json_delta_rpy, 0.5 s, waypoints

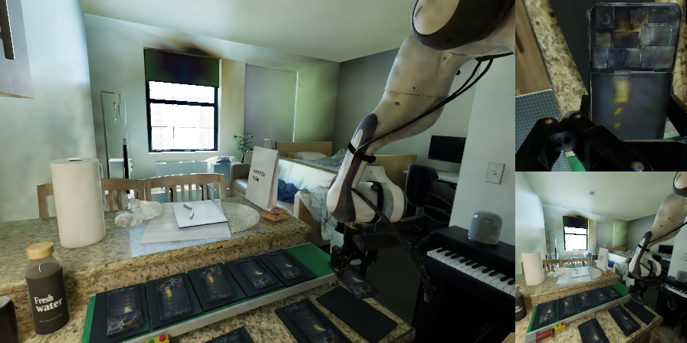R 428 -121 99, 2 0 -100, 24 97 0, 76. Camera -20 470 547, 85 -48 -20, -48 -87 4

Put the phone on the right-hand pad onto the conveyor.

{"arm": {"position": {"x": 68.5, "y": -6.3, "z": 4.6}, "rotation": {"roll": 0.3, "pitch": 1.3, "yaw": -58.6}, "grip": 0.70}}
